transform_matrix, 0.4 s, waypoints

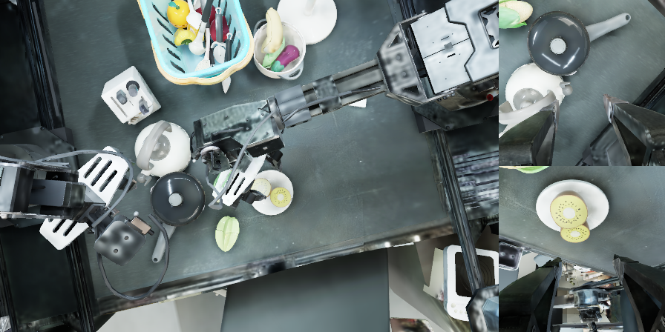R -123 -22 99, -35 -35 -87, 71 -70 -1, 52. L -93 230 188, -13 -11 -99, -63 78 0, 45. Camera -118 20 727, 5 -2 -100, -22 -97 0
right matrix: 0.606 0.712 -0.355 -0.123 0.618 -0.702 -0.354 -0.022 -0.501 -0.005 -0.865 0.099; gripper: 0.052
left matrix: -0.766 -0.629 -0.132 -0.093 -0.620 0.778 -0.106 0.230 0.169 0.000 -0.986 0.188; gripper: 0.045

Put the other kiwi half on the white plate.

right matrix: 0.610 0.707 -0.358 -0.122 0.619 -0.707 -0.342 -0.021 -0.495 -0.013 -0.869 0.104
left matrix: -0.766 -0.629 -0.132 -0.093 -0.619 0.778 -0.107 0.230 0.170 0.000 -0.986 0.188; gripper: 0.046
